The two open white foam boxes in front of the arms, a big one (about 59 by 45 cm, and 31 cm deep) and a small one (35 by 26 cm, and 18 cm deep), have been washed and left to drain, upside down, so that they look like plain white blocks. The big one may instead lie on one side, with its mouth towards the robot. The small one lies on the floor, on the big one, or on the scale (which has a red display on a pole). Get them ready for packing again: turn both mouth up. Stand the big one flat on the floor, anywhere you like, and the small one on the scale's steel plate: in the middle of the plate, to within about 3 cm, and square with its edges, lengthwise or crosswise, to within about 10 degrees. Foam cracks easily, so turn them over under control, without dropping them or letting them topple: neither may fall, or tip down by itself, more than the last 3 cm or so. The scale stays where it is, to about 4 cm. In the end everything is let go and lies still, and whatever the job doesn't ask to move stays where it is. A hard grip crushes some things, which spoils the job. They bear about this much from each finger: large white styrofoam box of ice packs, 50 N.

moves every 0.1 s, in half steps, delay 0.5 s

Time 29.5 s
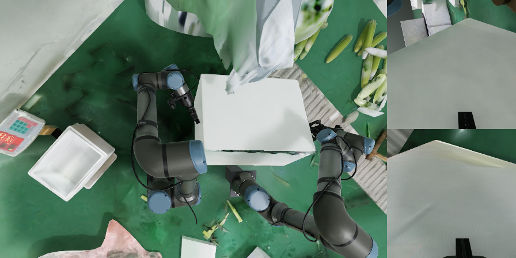C598 R695776230451585519496519402000 L546775234546525415501596528001

R541490512462496500500 L548486501464498501500
R530498502462498500500 L539494498464498501500
R525502498464500501500 L531500496464498501500
R514512486464502501500 L521508497464500501500
R509516481464502501500 L517514496462502500500
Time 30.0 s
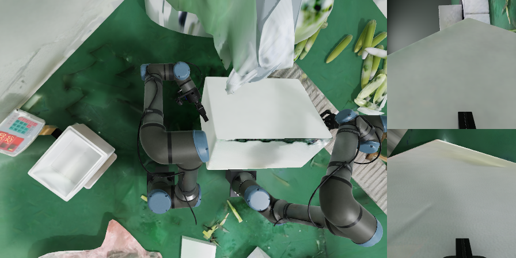C598 R706770238450587495499494400000 L556769237550503413500600503001

R510524475462504500500 L516522498462504498500
R514528474461506502500 L522528501464506501500
R529536470463508503500 L537536509465508501500
R541542470463508503500 L550540515465508503500
R561546473465510503500 L571544525465508501500
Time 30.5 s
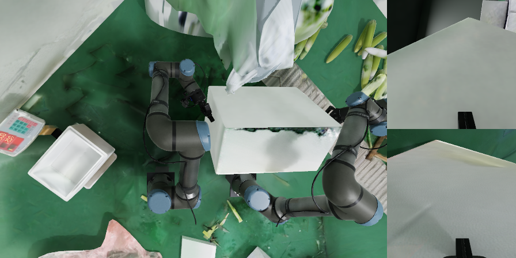C598 R713770237450582470500466406000 L563768237550478416499596474001

R570546478467510503500 L580546530467508501500
R568542488473510504500 L580542530473508502500
R560536493477506503500 L569536526479506503500
R545528498483504504500 L554526518486504502500
R535524499488504502500 L544522515488502502500
